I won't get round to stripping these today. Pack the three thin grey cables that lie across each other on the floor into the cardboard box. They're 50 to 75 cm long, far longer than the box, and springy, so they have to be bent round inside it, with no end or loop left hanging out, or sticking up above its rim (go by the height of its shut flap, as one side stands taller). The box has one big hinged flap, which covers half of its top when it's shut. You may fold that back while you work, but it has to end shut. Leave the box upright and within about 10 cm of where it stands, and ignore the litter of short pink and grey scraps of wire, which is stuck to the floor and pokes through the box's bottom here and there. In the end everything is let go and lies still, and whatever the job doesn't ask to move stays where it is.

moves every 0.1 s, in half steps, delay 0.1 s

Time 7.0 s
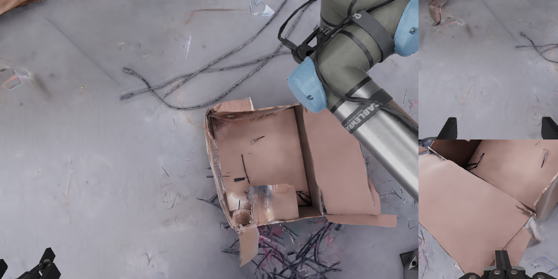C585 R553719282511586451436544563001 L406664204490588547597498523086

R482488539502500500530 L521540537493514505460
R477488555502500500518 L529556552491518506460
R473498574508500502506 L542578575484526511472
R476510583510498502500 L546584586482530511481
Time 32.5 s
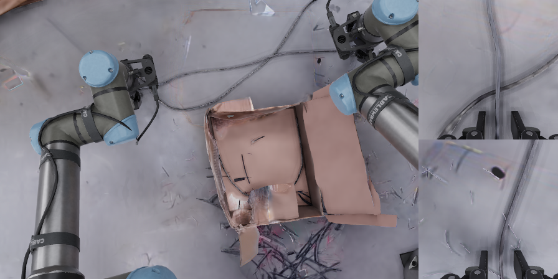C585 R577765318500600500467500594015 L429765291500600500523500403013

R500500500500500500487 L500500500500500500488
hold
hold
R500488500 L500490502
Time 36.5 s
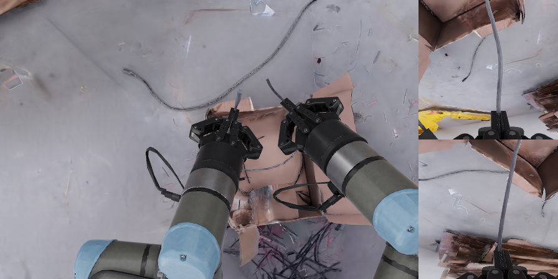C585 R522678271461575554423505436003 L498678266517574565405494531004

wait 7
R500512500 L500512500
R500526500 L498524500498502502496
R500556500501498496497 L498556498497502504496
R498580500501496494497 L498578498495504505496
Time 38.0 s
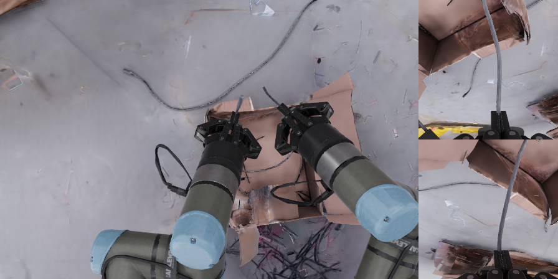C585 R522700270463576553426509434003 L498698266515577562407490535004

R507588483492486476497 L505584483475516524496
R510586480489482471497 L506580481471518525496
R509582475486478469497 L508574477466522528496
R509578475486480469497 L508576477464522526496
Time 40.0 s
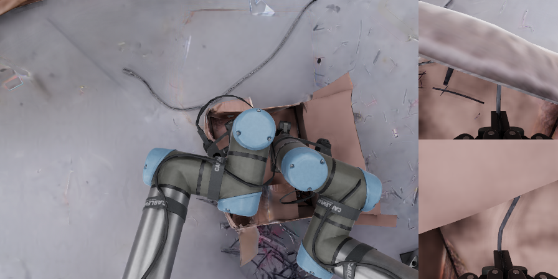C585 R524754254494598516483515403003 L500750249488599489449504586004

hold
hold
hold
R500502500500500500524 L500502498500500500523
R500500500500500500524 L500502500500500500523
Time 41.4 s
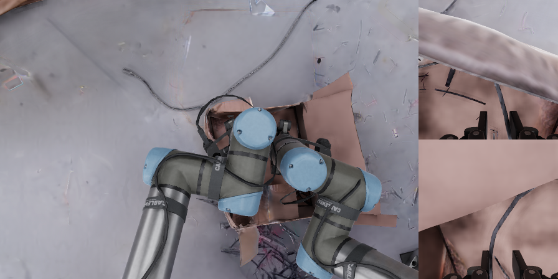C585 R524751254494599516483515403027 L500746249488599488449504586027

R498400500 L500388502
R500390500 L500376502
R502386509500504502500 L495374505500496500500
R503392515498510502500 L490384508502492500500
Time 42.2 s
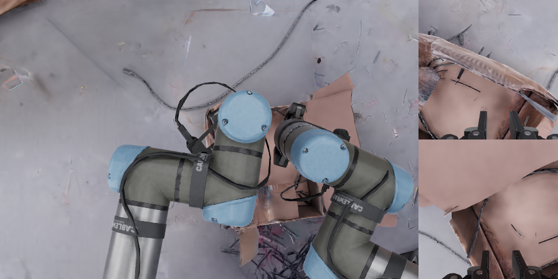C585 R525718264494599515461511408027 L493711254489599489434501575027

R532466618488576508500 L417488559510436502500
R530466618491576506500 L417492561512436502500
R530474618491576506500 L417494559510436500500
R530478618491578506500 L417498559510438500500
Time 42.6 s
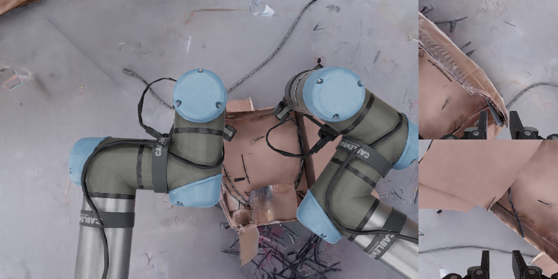C585 R531712285496599511423504437027 L478709265492599492410496543027

R531504614491574504500 L420520558508440500500
R530524610491572504500 L422538558508440500500
R529562603491568502500 L427570553506444499500
R527582603493568503500 L429588550506444499500
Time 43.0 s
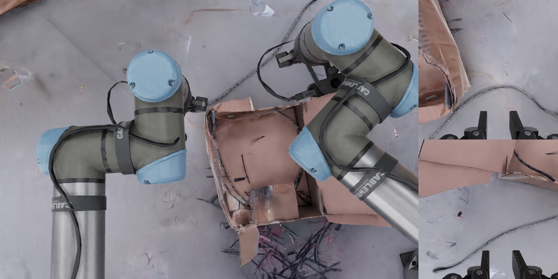C585 R536716305497600507403498478027 L463715275495600495400495506027

R525600601494566501500 L430604548506448499500
R525602601494566501500 L429604550507446497500
R526602597494564501500 L432604548505448497500
R527600595494562501500 L434602546505448497500
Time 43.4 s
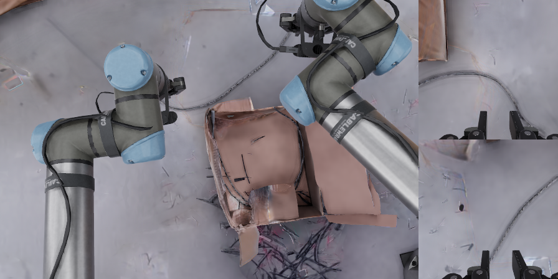C585 R540734323499600504402498519027 L451733284497600498404497473027

R524592588496558501500 L439594543502452498500
R522586586496554501500 L441588540503456496500
R519572571496546499500 L450572535503462496500
R518560563496540499500 L455562530504468499500
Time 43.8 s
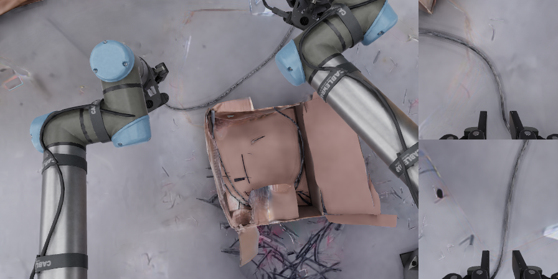C585 R544750338499600502414498551027 L440749292500600499415499447027

R514540541496528499500 L472542521502478500500
R510530531498520500500 L479530516500484500500
R506514513498508500500 L490512508500492498500
R503506505 L495506503
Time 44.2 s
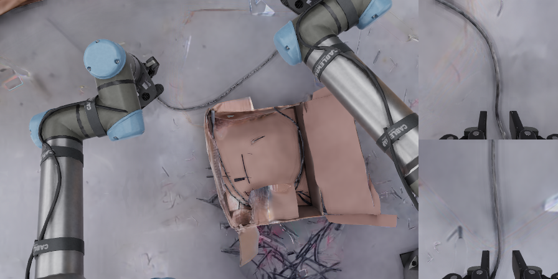C585 R546756344500600500422500563027 L436755295500600500422500437027

hold
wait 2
R502510500 L500508500500502500500
R502518500 L500518500500504500500
R500536502500496500500 L500536500500508500500
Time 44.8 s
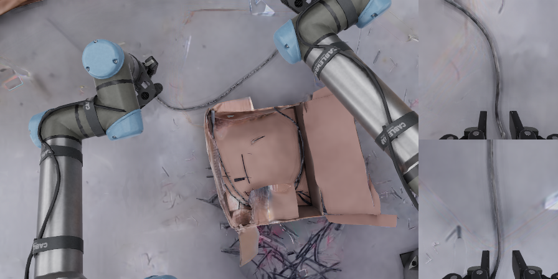C585 R546757344500600500422500562027 L436756295500600500421500438027

R498548500500494500500 L500550498500510500500
R498546500500494500500 L500546498500508500500
R500534498 L500534498
R500520498 L500520498
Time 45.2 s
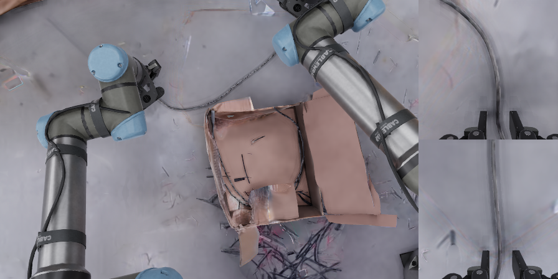C585 R545764345500600500420500560027 L436763295500600500419500442027

R500514498 L500514498
R500508498 L500508498
R500506498 L500506500
R500504498 L500506500
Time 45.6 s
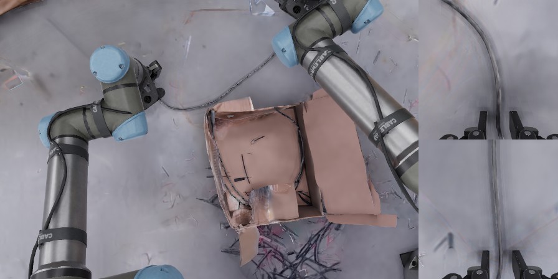C585 R546765345500600500420500560027 L436764295500600500419500442027

hold
hold
hold
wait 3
R500500500500500500475 L500500500500502500475
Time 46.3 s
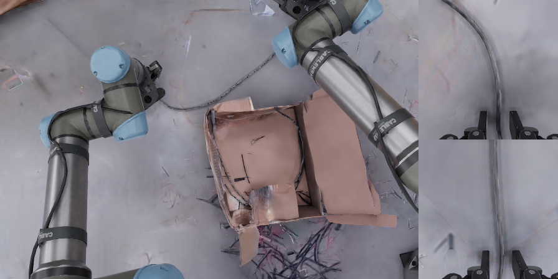C585 R546765344500600500420500560027 L436765295500600500419500442027

R500500500500500500475 L500500500500502500475
R500500500500500500476 L500500500500502500476
R500500500500500500491 L500500500500500500492
hold
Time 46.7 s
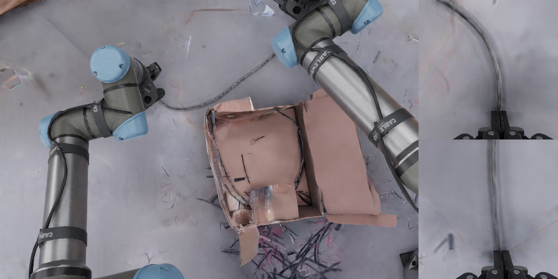C585 R546765344500600500420500560004 L436765295500600500418500443004

hold
R498490502 L502488502
R497478504500498500490 L501478504500500500490
R493448507500496500496 L502448509500502500496
R490422510500494500496 L506426513
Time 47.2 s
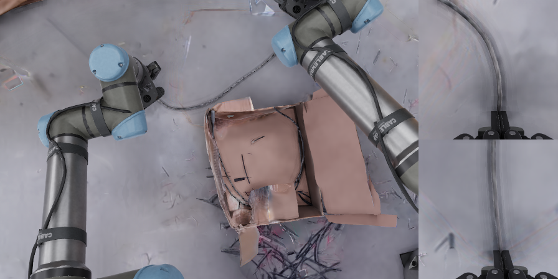C585 R545763344500600499419501559004 L436762295500600500418500442004

R487392516502494500496 L506398520500506500496
R486382518502492500496 L508390522500506500496
R486374518502492500496 L508380524500508500496
R487374516502492500496 L508382522500506500496
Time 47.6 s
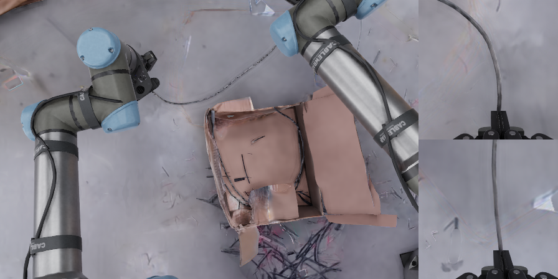C585 R543744347500600499417501555004 L437743299500600500416500445004

R488374512502490502496 L510380524502508500496
R488374508502488502496 L512380525502508500496
R493370495506482503496 L523374527506512499496
R499366482509478504496 L533372529508516500496
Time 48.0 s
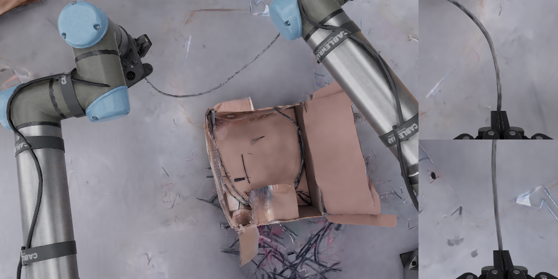C585 R541723349500600500413500549004 L439722304500600501414501450004

R508360461513470507496 L549370532513522498496
R512360449515464507496 L554366535515526499496
R514362440517460507496 L561366534516528499496
R512362439517460507496 L561366534518528499496
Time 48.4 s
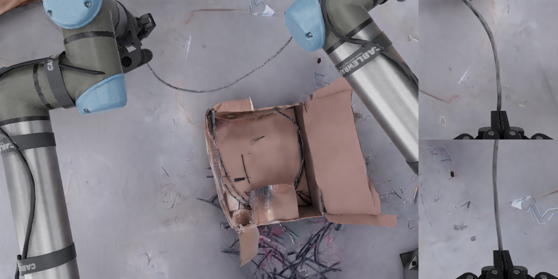C585 R542699340495600508405493529004 L448698310502600510407505463004

R504380427519460506496 L567386513520530500496
R494394417523458507496 L571404493522532500496
R475430395529454508496 L580436452528534501496
R465450383533452508496 L585454427533534500496
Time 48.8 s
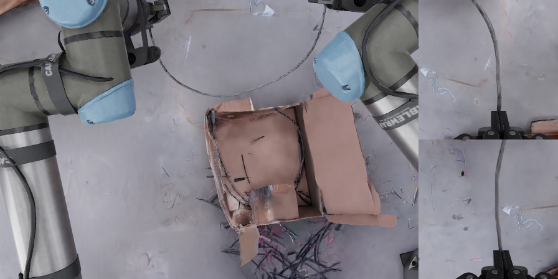C585 R542681326487597519401487502004 L460680310505597523402509483004

R454474367537452507496 L591478397535534501496
R451478364539452508496 L592482392536534503496
R449488364540454504496 L593494388536534505496
R450492366540454502496 L590498391537534507496
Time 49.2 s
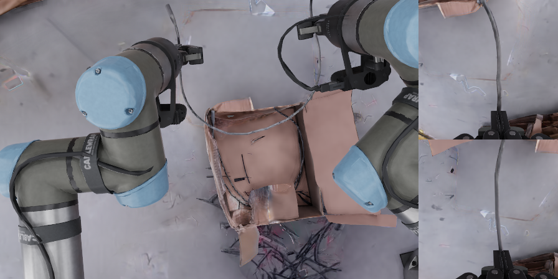C585 R533678302475590536406486468004 L476677291511590543401509506004

R453506373541458500496 L585512396535530509496
R454518377539460499496 L582522400535528509496
R461528395535468499496 L572532412529524508496
R467530408531472498496 L561534424527520507496
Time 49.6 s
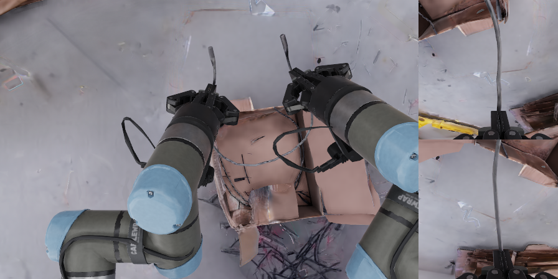C585 R524681280465580549417498444004 L491680274516579559403500525004

R479522439521482498496 L542526449517514505496
R486514457515488499496 L528518463511508504496
R493504482506496499496 L511506484506504503496
R498500491 L506504491
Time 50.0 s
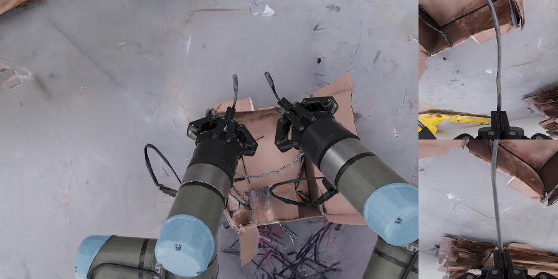C585 R521685270461575554423506437004 L497684266517574565405495531004

R500496500
R500496500
R500494500
R500494500
R500496500
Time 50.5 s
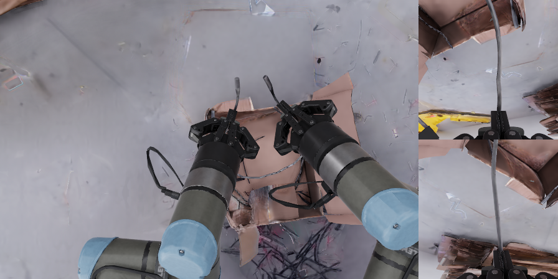C585 R521685270461575554423506437004 L497684266517574565405494532004

hold
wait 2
R500512500 L500512498
R500526500 L500524498498500502496
R502560500501498496497 L500556498497502504496
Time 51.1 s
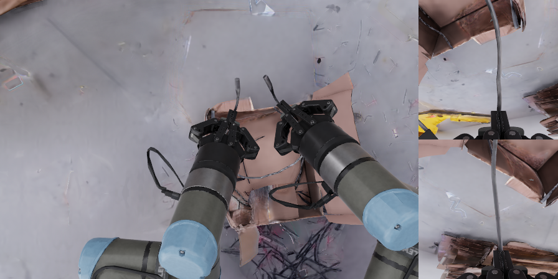C585 R521686270461574554423505437004 L497686266517574565405494532004

R502584498501496494497 L500578500497504506496
R503604496500494492497 L500598498495504507496
R501606496499494494497 L500598498494504509496
R504602489497490485497 L504594491487508514496
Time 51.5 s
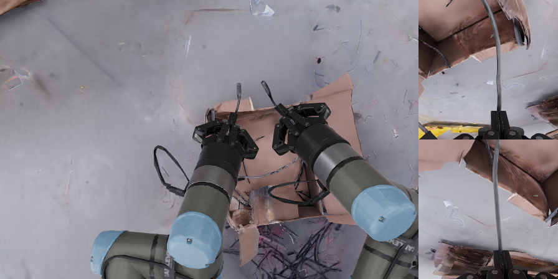C585 R521701270462575553425508434004 L497701266515577562406491534004

R509598483494488478497 L505588485482514519496
R513588474488482469497 L511580476468520526496
R515586466484478464497 L512574472464524530496
R517580465483474462497 L514568468459526531496
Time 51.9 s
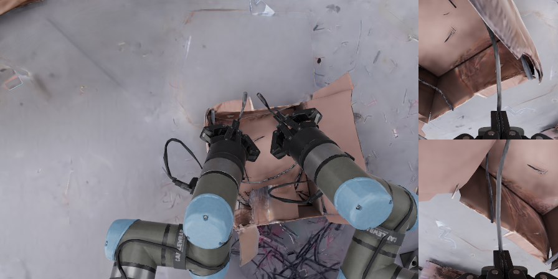C585 R523718266470584545434516426004 L499716262509588547413484546004

R517578465482474464497 L513570466460528529496
R515578466482474466497 L514568468458528527496
R515576466480474468497 L512568468459528525496
R510572471483476472497 L509562475464526519496
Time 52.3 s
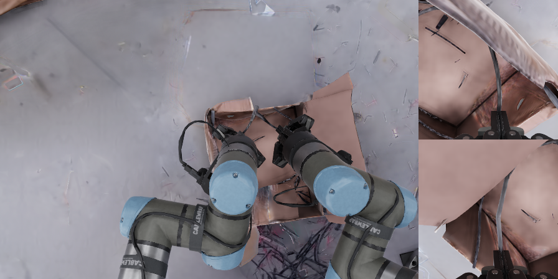C585 R525731259483593531451520415004 L501728255499597522425485565004

R507566477486476479497 L504560478468524516496
R499560485490478486497 L499554485473522511496
R494556489492478488497 L494552487476520510496
R493554493494480491497 L492550490478518506496
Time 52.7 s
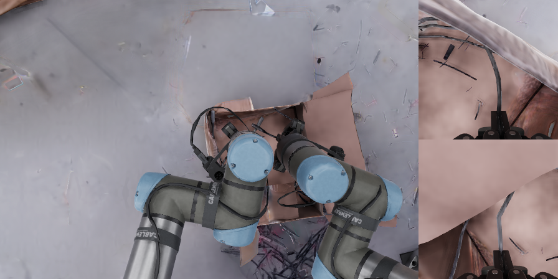C585 R525742256490597522466517408004 L501738252493600505437492577004

R493552493494480491497 L492550490478518506496
R493552493496482491497 L494548491479518504496
R493550493496482491497 L494546491479518504496
R493538495495486495497 L495534493483512503496
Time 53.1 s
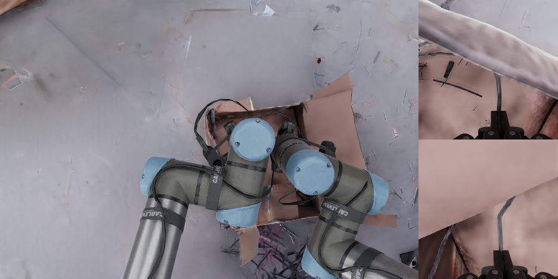C585 R524751254493598518478516404004 L500747250489599493446500584004

R497528495495490495497 L494524497489508502496
R500514498 L496510499
R502508500 L498506500
hold
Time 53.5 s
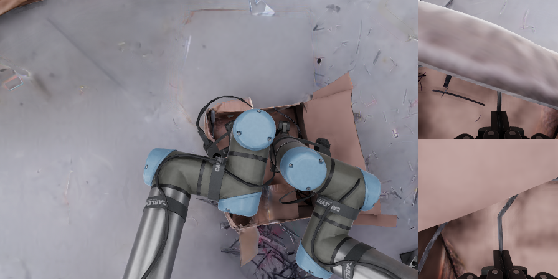C585 R523754254494598516483515403004 L500750249488599489449504586004

hold
hold
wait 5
R500500500500500500540 L500500500500500500540
R500500500500500500540 L500500500500500500540
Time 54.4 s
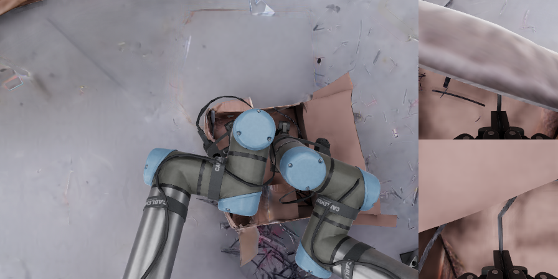C585 R523755254494599516483515403004 L500750249488599488449504586004

R500500500500500500540 L500500500500500500540
R500500500500500500533 L500500500500500500532
R500500500500500500521 L500500500500500500520
R500500500500500500509 L500500500500500500507
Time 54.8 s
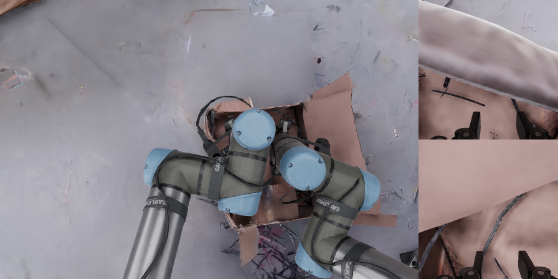C585 R523755254494599516483515403049 L500750249488599488449504586048

hold
hold
R500494500500500500473 L500486500500500500469
R500488500500500500473 L500474500500500500469
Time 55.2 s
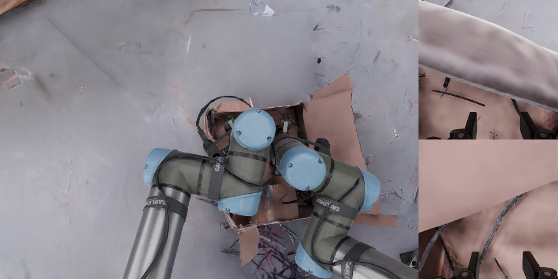C585 R523755254494599516483515403048 L500750249488599488449504586048

R498470500500500502474 L500438502500500500470
R498458500502500502489 L500412502500500500486
R498448502502502500500 L497386504
R500448502502506498500 L494380501502498500500
